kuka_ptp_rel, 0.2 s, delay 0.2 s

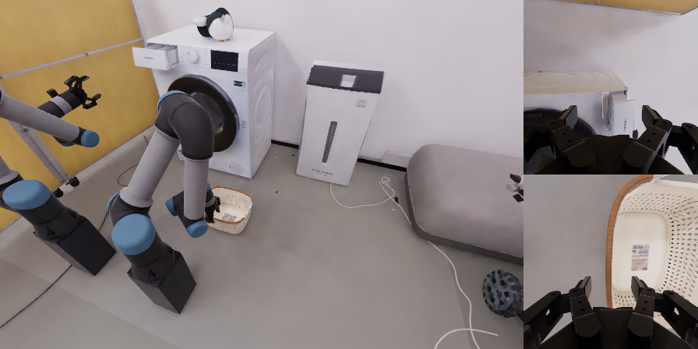R joints -214 -48 153 -203 -85 -123, 353 -299 182, 18 -1 -98, 98 -1 18, 54. L joints -178 -81 135 -242 -97 -91, 519 375 710, 99 -8 14, -14 1 99, 85. Camera -239 -771 1142, 69 25 -68, 34 -94 0

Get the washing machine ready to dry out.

R: PTP_REL {A1 0.08, A2 0.02, A3 -0.06, A4 0.03, A5 -0.01, A6 0.08}
